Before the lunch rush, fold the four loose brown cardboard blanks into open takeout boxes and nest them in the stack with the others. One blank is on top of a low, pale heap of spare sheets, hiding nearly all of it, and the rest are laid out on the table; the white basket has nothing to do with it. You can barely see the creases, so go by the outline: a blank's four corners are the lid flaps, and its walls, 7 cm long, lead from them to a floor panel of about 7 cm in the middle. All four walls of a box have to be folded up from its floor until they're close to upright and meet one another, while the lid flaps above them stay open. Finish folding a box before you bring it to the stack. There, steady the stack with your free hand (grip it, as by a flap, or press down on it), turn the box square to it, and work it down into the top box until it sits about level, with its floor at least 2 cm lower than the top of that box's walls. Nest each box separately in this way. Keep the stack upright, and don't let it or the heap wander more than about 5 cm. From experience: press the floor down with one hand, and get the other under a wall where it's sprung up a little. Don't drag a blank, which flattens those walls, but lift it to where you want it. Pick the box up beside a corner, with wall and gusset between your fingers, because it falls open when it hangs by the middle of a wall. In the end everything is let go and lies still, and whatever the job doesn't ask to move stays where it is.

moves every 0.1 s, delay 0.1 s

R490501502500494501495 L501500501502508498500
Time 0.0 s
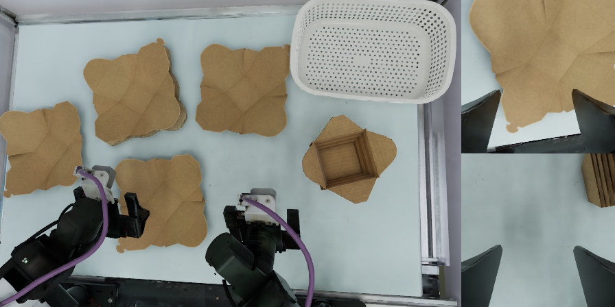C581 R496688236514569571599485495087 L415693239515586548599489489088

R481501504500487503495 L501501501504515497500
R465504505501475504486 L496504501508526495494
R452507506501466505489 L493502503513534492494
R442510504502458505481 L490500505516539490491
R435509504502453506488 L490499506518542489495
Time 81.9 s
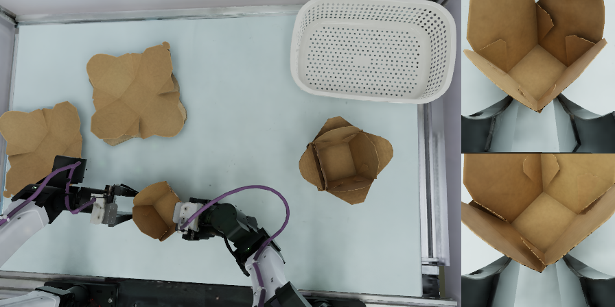C581 R442711232407533517519505598040 L421706238592538486485500401041

R492486502506497505500
R493487502506497505500
R493487502505497505500
R494488501505497505500
R494488501505497504500
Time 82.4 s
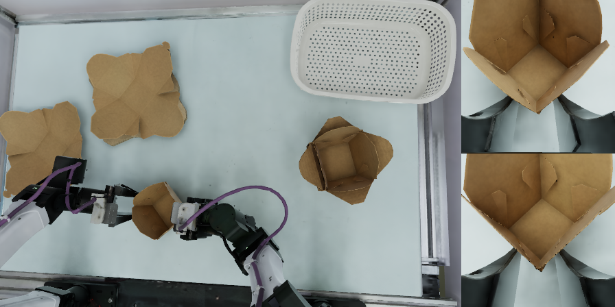C581 R441710232407531517519503598040 L421706238592538486485500401041

R494488501505497504500
R495489500504497504500
R495489500503497504500
R495489500503498504500
R495489500503498504500
R495490500503498504500
R495490500503498504500
R495490500503498503500
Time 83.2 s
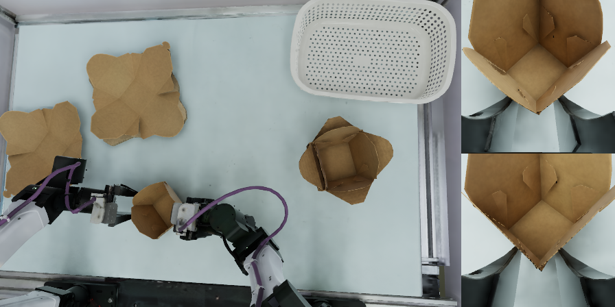C581 R441710233406531517519502598041 L421706238592538486485500401041

R495490500503498503500
R495490500503498503500
R495490500503498503500
R495490500502498503500
R495490500503498503500
R495490500502498503500
R497490499503497503500 L499500498
R499490498503497504500 L497500497
R508492496502496502500 L489500496500501501500
R517494494501495501500 L482499496500502502500
R532496492498497497500 L469498497499502507500
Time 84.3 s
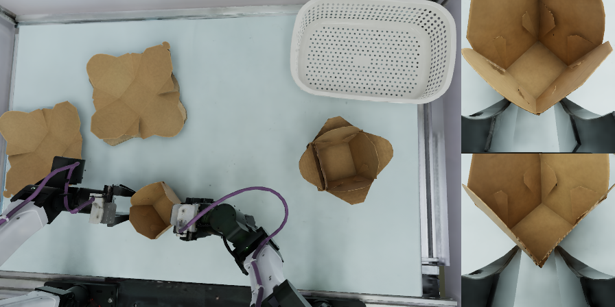C581 R440708232405528515516500599041 L420706237592538486486499401041

R548502491495501493500 L458495500499502512500
R555505492491507487500 L446488505501501520500
R553510489487509483500 L440484502501502528500
R543510486484510481500 L447481500502503528500
R537510485483511479500 L455476499504504526500
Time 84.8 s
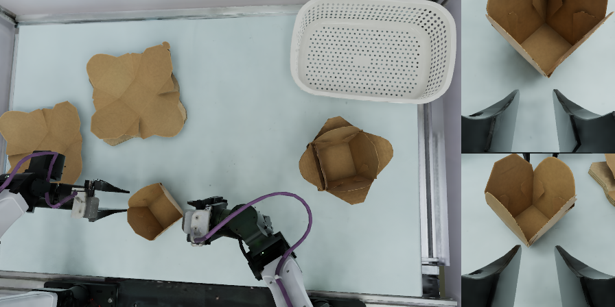C581 R450693233404524516514491599041 L405703242585551489488498401041

R534509487482513478500 L468481497504504520500
R533504492483516477500 L476488495502503514500
R533501496483519477500 L482495493500502510500
R532501497482521476500 L485497494500502508500
R525504508478528478500 L486496496501502507500
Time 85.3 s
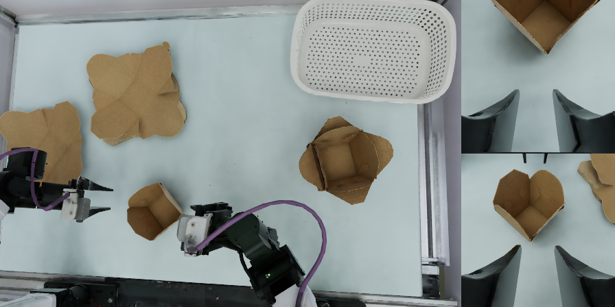C581 R453679233408532524523492597041 L401699242579560489487500401041

R519506518474535479500 L487496497501502507500
R510514531469543481500 L489495498501501506500
R503521540466549483500 L492496500502501505500
R497528542466550484500 L496498499501501503500
R496530540469548486500
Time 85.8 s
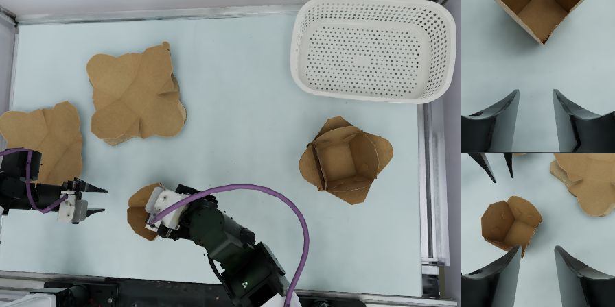C581 R445668245423545544553508584041 L397698241575565489485501401041

R495532523476539488500
R494533508482531489500
R501538492486522488500
R505540486488516488500
R516535492491514488500
